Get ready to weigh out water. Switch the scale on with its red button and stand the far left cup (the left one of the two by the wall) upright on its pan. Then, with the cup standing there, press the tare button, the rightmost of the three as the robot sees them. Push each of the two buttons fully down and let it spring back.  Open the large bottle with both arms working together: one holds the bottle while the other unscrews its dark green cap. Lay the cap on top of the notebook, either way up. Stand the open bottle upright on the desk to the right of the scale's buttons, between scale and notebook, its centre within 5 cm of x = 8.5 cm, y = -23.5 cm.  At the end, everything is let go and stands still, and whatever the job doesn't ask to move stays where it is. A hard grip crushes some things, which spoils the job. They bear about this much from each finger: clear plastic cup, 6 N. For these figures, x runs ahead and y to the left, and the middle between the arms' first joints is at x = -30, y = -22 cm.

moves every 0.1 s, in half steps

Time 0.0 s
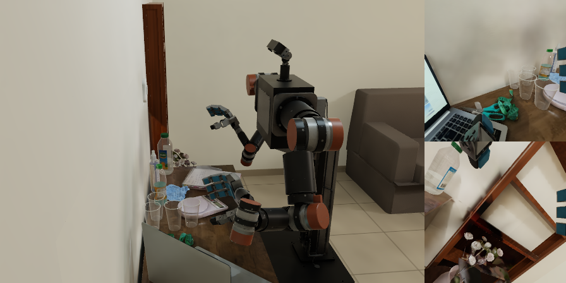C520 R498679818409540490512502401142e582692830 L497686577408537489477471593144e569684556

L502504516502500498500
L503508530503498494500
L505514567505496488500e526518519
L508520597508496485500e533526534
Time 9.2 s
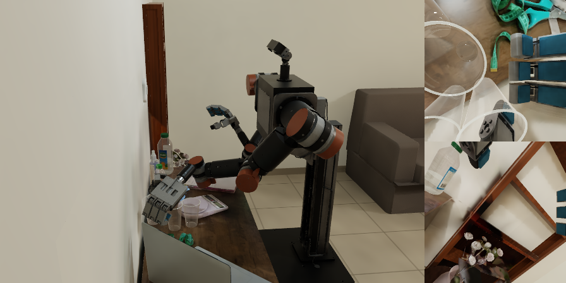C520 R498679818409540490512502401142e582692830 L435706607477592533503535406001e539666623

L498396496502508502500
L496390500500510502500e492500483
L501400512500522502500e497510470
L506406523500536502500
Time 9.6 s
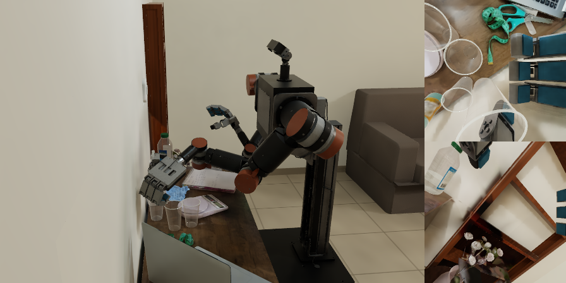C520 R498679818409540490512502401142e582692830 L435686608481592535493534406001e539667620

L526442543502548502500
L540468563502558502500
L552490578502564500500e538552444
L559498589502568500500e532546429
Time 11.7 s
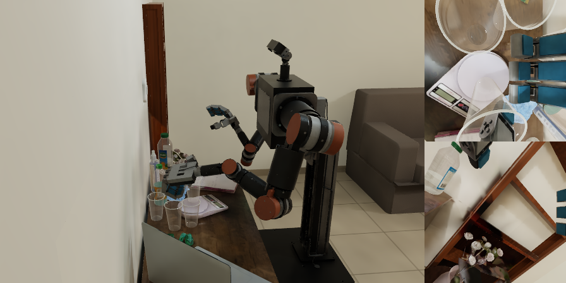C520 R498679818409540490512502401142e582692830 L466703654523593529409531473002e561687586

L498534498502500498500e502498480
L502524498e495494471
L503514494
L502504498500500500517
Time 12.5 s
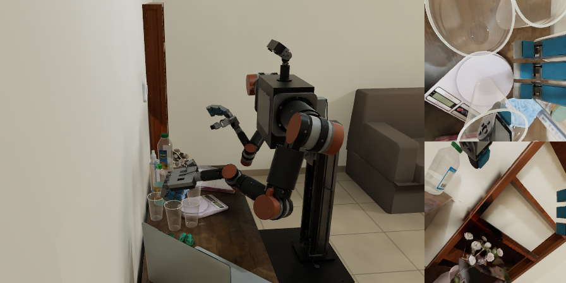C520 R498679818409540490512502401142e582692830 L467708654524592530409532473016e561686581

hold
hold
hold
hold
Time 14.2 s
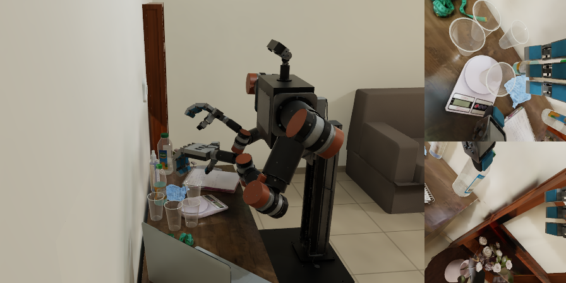C520 R474672795437575482536508407117e574694820 L483686662491600501401491511065e552674563

R431472432511480469488 L524526557476550536523
R431470432509482469500 L513542564479550532531
R433472433509482469500e404488438 L505548567479550530523
R431472430509482469495e387476444 L503550567479550530531e487514549
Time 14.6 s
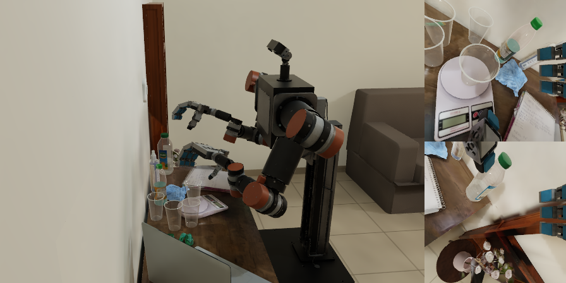C520 R459668781461591483550505413107e557692807 L486694676464593493418472551106e551676568

R429468428509482469494 L503546569479550530522
R433474435511482471485 L502550559483542524527
R438484441515482469490e396446459 L499552548486536521519
R445496452519486470480e398442477 L497558530491522511509
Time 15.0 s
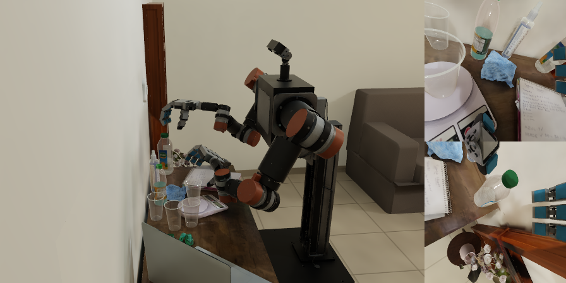C520 R446665768487599490561500421078e536683796 L486706687446584495443468576137e547677579

R450498459521488474480 L494560515496510504500e515524544
R467502472514492481500 L497546506e521522530
R480500484507494489500e455468507 L498528502
R491500493505498494500e468482517 L500512500
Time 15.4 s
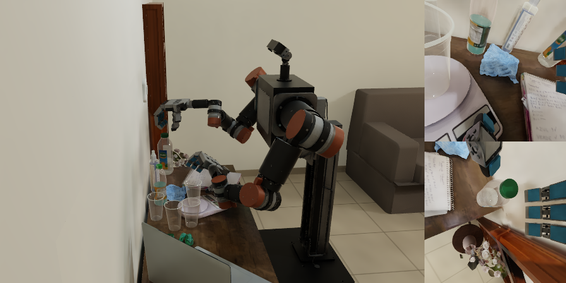C520 R439666762500600499566499425066e525675794 L485714689445583495446468578137e550680585

R496496502
hold
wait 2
R490512499 L500508500
R480524500 L500518500
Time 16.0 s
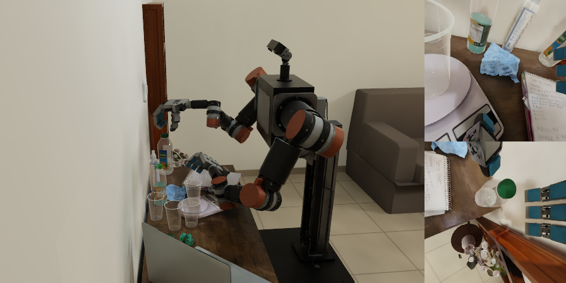C520 R438667762500600500565500424066e523674795 L485716689445583496446468578137e550680585

R472538501e482498534 L500522500
R464548500e477496542 L500522498
R473542505 L500518500
R487536505 L500512500
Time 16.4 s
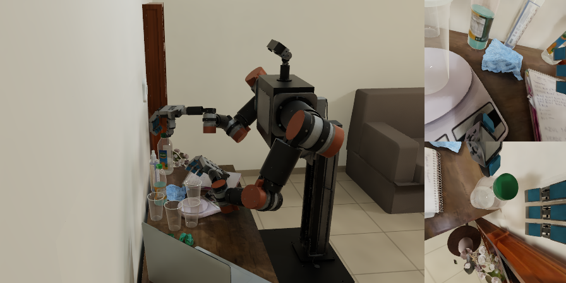C520 R432676762500600500565500424066e521674800 L485720688445583496446468578137e551682587

R496524502500500500460 L500508500
R498514502500500500460e486494523 L500506500
R500506500500500500496e484490520
R500500504502500500491
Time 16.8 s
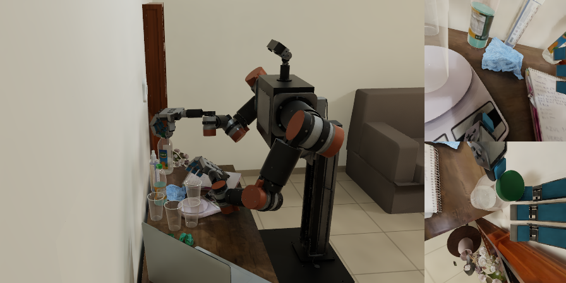C520 R432679762500600500565500424019e520674803 L485720689445584496446468578137e552682587

hold
hold
hold
hold
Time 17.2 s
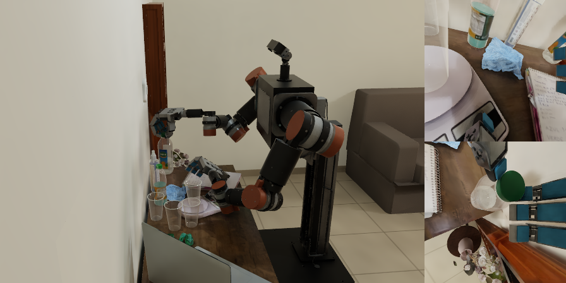C520 R432679762500600500565500424018e519674803 L485720689445584496446468578137e552682587

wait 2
R500490500 L502494500
R500478498 L502488500
R503454492500496500500 L512472501
R507436489500492500500e467468505 L522460502
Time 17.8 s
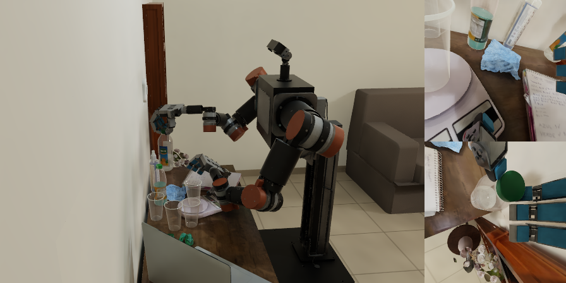C520 R432672761501600500567500426018e517671802 L487716689446584496445469578137e551681585

R521442468498488502500e472470503 L536454504500500504500
R533454451500484502500 L548450505497502506500
R552476423500476500500 L541462508488504515500
R565490400500470500500 L527472511479506526500
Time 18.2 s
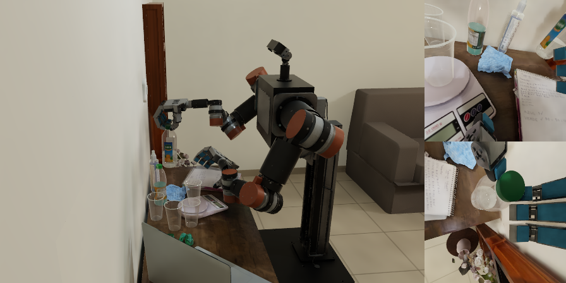C520 R441664748500600500577500437018e515668799 L495707690439579491449469580138e548677579

R569500395500470500500e505494474 L515482512472510535491
R571500397500472500500e500488478 L503488512465514543491
R569498401502472500500 L501490514463514542500
R569500399500470500500 L499488514465514545500
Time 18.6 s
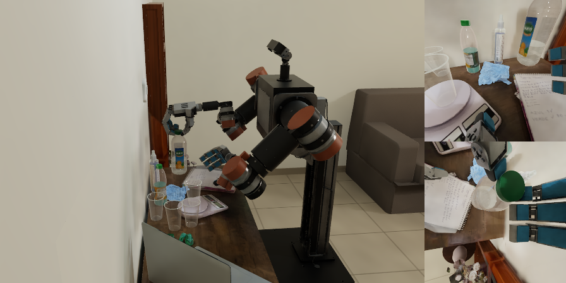C520 R456664726500600500589500455018e516666793 L497706693419556481463478590129e533661579

R571500397500470500500 L499488514465514547494e445428544
R574500393500470500500e499480468 L495486514461516550493e512532539
R569506401500472500500e495476473 L481492508460506552500e527562545
R562508412500474502500 L471488505460502554500e520546554
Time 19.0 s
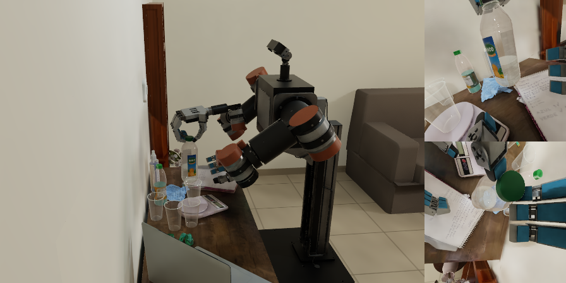C520 R471665704500600500597500475018e518664787 L498705696405523481479493598123e528655587

R550522427500478500500 L481486506474502537500e511524543
R538532444502484500500 L499492508488504517500
R523528468502490500500 L502500502493502507500
R512518485
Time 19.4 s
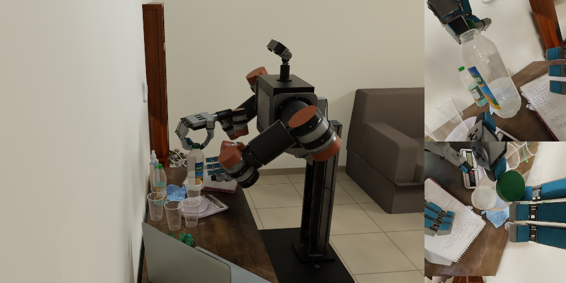C520 R478670694500600500599500486018e517662785 L497703697402508481481500598123e529658593

R505510492
R500504498
R500500500
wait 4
R500512500 L490500499
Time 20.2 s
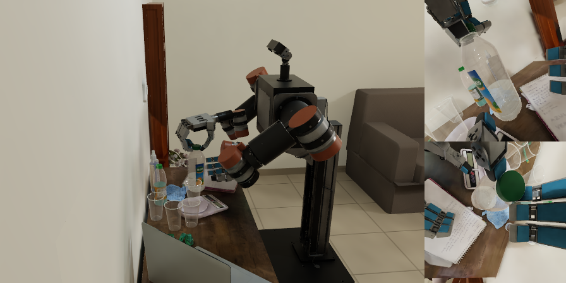C520 R479671694501600501599500486018e518662784 L497703697402508481481500598123e529658593

R498524500 L480502498
R498534502 L455504491
R500540502 L433506487
R500530500 L429506484500498500485e489480491
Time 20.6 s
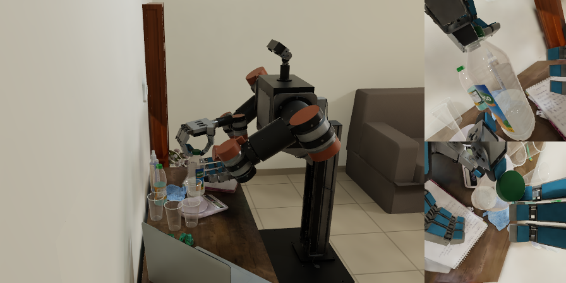C520 R478678693500600500599500486018e519664786 L487704695402508482481500598116e526653591

R500516500 L433506487500498500485e499496494
R500506500e492492503 L459506490500498498460
Re490490503 L479504494500498498460
L490502497500500500495
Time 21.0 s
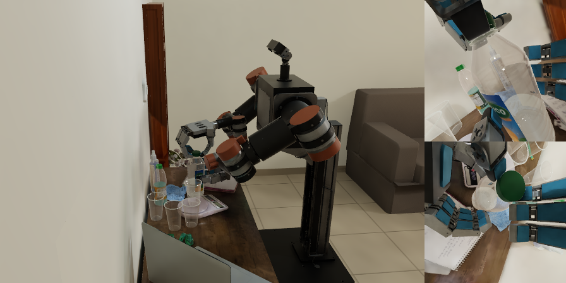C520 R478680694500600500599500486018e518664787 L479705694402509481481500598064e525652591

L498500498500500500494
hold
hold
hold
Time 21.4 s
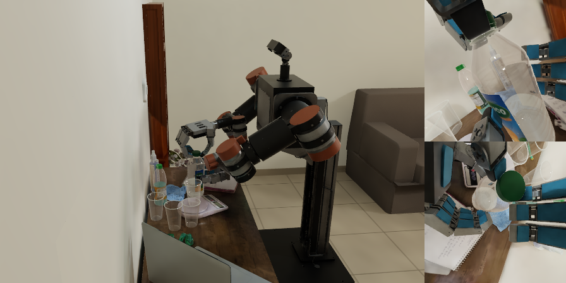C520 R478680693500600500599500486018e518664787 L479705694402509481481500598060e525652590

hold
R500500500500488498500 L498500500500506500500
R502500502500476498500 L498500500500510500500
R500500504500456500500 L498502498500516498500
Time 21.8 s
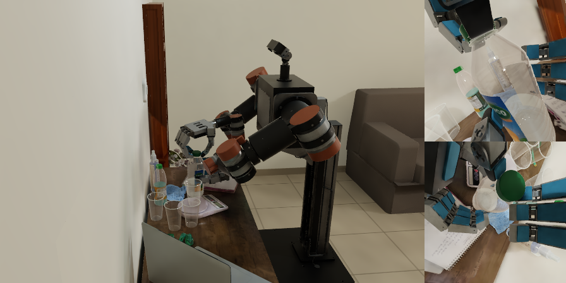C520 R479680693501600501600499501018e514664794 L479705694401508488488500599061e526653589

R500500504500440500500 L498502498500524498500
R497500510500438500500 L498504496500524498500
R495500510500438500500e473482584 L498504496500524498500
R493500509500438500500e477476562 L498502498500526498500
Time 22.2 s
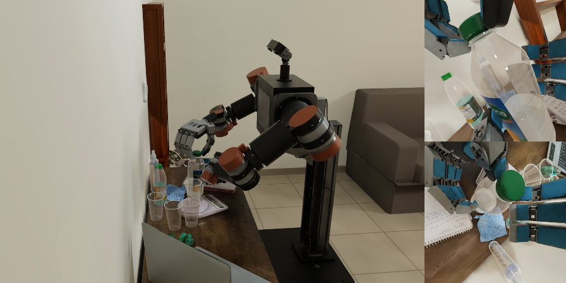C520 R480680693501600501588499548018e506659812 L478705694401508508508500600061e529657586

R495500506500438500500 L496502498500526498500
R493500507500438502500 L496502498500526498500
R493498507500440500500 L496502498500526498500
R493498505502442500500 L496502498500526498500
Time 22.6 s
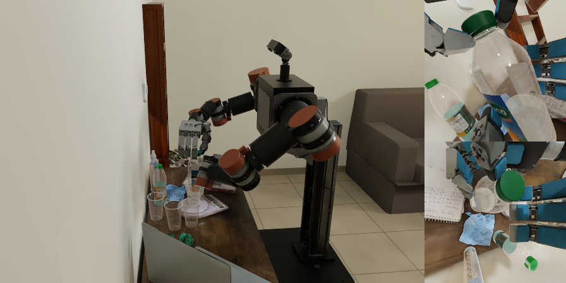C520 R480680695501600501555499583018e501650812 L478705694405508529529500596061e529658587

R496498504502442502500 L498500498500526498500
R496496500500462502500 L498500498500518498500
R498496496500480500500 L498500500500510500500
R498496498500490500500
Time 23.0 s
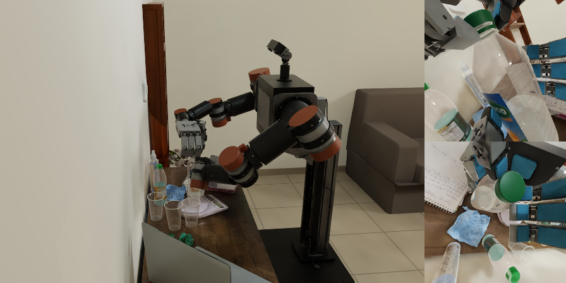C520 R479679695500600501533499594018e502646797 L477705693409508540540500592061e528656590

R500494498
hold
hold
hold
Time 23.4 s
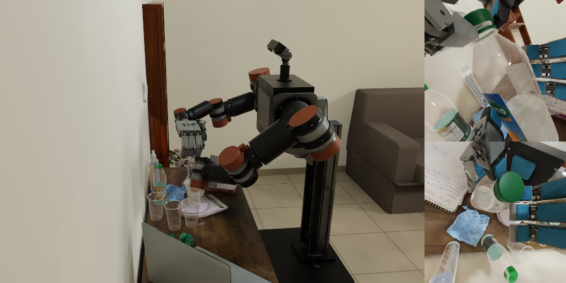C520 R479678695499600501532499595018e503646795 L477705693409508540540500592061e527656590

hold
R500496500
R500490500
R502476502
R503466506500502500500
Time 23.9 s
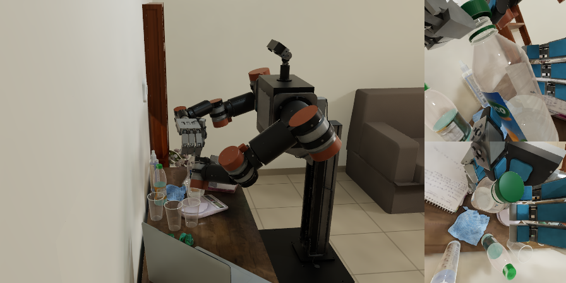C520 R480675696500600502532498595018e503646798 L478705693409508540540500592061e527656590

R515468530500510500500
R527474553498516502500
R530486574496524504500 L500500500500500500509
R534494580496530502500 L500500500500500500509
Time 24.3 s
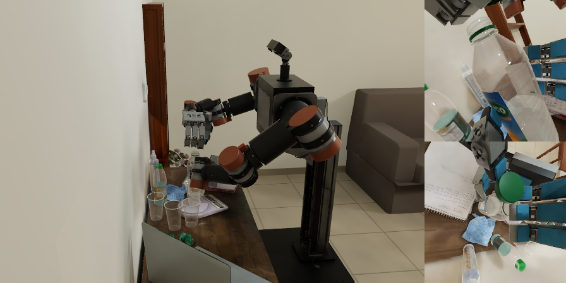C520 R486670707499600500546500589018e502652820 L478705693409508540540500592064e527656590

R532502574496532504500 L498500498500500500520
R529508565493532505500e541536603 L498500498500500500517
R530510561493532505500e542524593 L498500498500500500528
R526506557493532507500 L498498498500500500522
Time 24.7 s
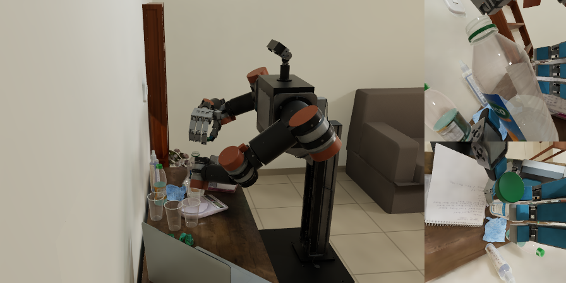C520 R492671720495600496567506574018e509656843 L477705693409508540540500592093e528656589

R526512557493532507500 L509496493500500500526
R526518557493530505500 L519496488500500500518
R519544544497524506500 L543494478500500500518
R513566530500518502500 L563490471500500500511
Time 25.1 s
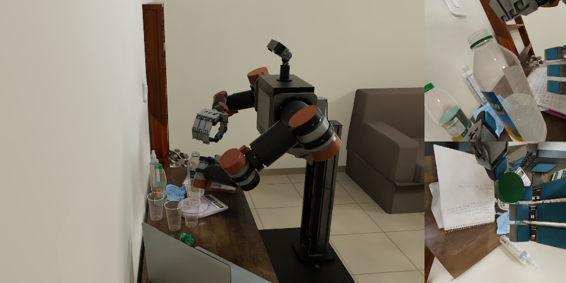C520 R496677730489599493580513559018e514652856 L484703690409509540540500592121e529657582

R513588511498510498500 L572488463500500500506
R506602503500506498500 L576488464
R500610502502506498500 L557492474
R500612500500506500500 L534494481e515508473
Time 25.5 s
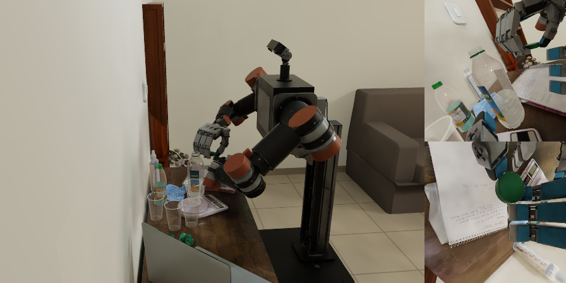C520 R497698731490599493583512554018e524666856 L498701684409509540540500592123e533657571

R498610502 L515498492e511510489
R502608502502504502500 L502500498
R500592500e510524477
R504578498502504498500
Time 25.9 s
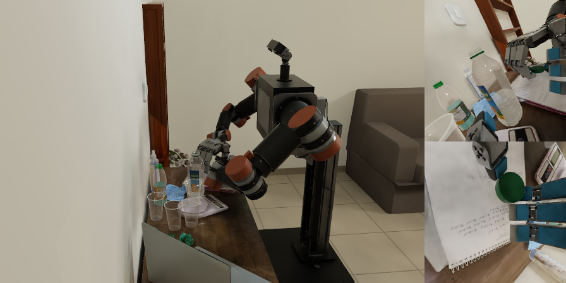C520 R497719731489599493585513552018e526670852 L499701683409509540540500592123e534658569

R500550500
R504528500
R502514500500500500540
R500506500500500500540
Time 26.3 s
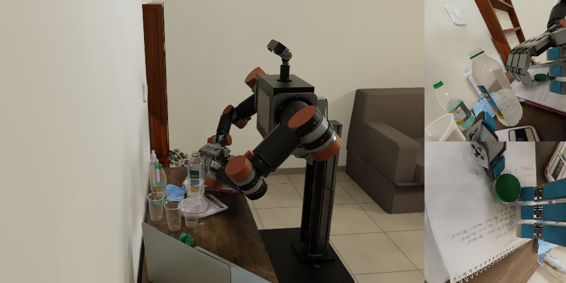C520 R497725731490599494585512551045e526672850 L499701683409509540540500592123e534658569

R500502500500498500521
R500502500500498500505
hold
hold
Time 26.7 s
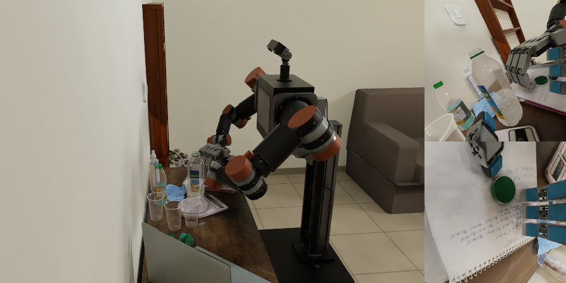C520 R497725731490599494585512551056e526671850 L499701683409509540540500592123e534658569

hold
hold
R500490500
R500482500
R505454507500500500508
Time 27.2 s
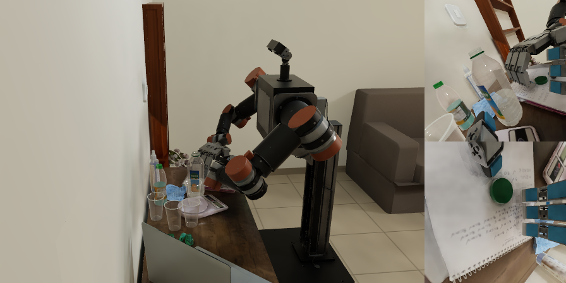C520 R498722731490599494585512552058e527671852 L499701683409509540540500592123e534658569

R511428513500500500508
R520410524498500500524
R527398533498500500521
R519424526500502498510
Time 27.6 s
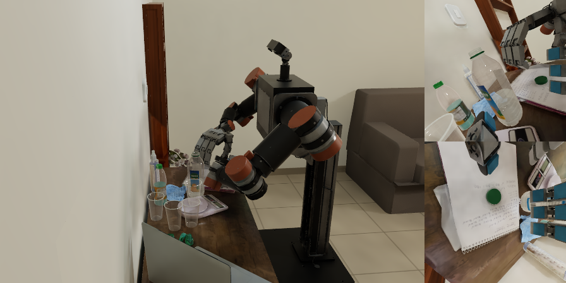C520 R501703737489599494585513552082e533670860 L499701683409509540540500592123e534658569

R514452516e541516514
R510478505
R504494500
hold
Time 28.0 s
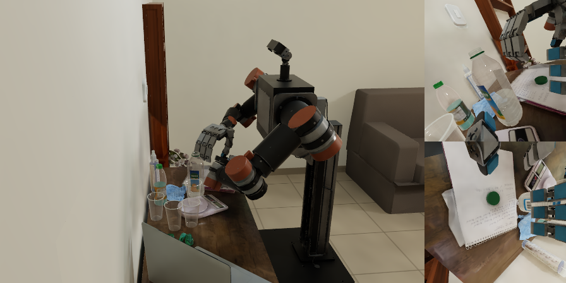C520 R503699738490599494585512551082e537671861 L499701683409509540540500592123e534658569

hold
hold
hold
hold
